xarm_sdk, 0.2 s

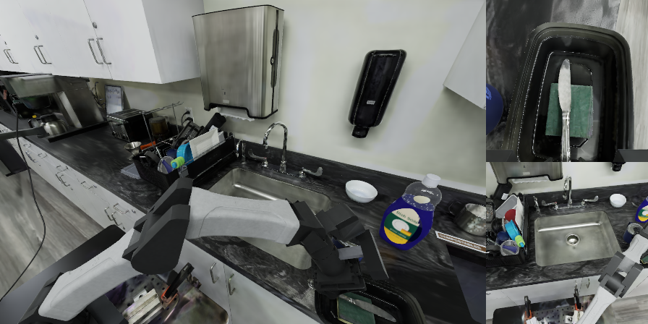R 369 -459 209, 13 -56 -82, -97 -26 2, 30. Camera 73 -404 721, 72 46 -52, 52 -85 -3
arm.set_servo_cartesian([369.0, -459.1, 208.6, 178.5, -35.1, -74.2])
arm.set_gripper_position(348)

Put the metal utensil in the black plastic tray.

arm.set_servo_cartesian([369.0, -458.9, 239.8, 180.1, -37.9, -74.8])
arm.set_gripper_position(344)
